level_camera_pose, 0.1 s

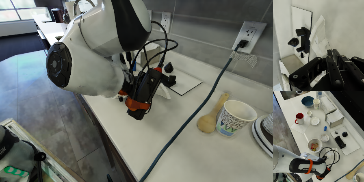R 32 310 382, 47 65 60, -44 76 -48, 6. Camera 404, 0 63 78, 100 1 0
R508578345547565560456576452006

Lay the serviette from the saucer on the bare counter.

R513589342549564558459577451000
